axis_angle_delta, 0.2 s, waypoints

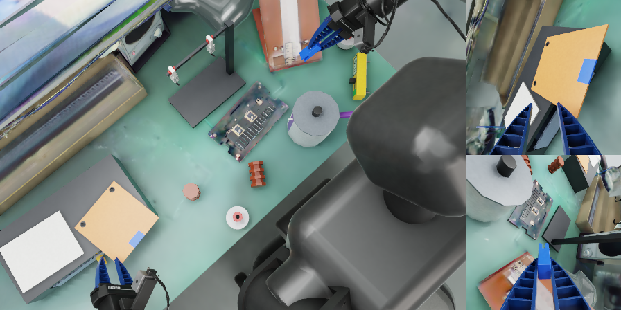R 342 -259 187, 19 74 -65, 61 43 67, 16. L 278 462 150, 85 -23 -48, -53 -43 -73, 35. Camera 124 212 1202, 14 -13 -98, -67 -74 0

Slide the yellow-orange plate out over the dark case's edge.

right position: 0.0 0.0 0.0; rotation: -0.38 0.39 -0.84 0.1; gripper: 0.0
left position: -2.4 -0.3 -0.8; rotation: 0.52 -0.51 -0.68 16.0; gripper: 3.4
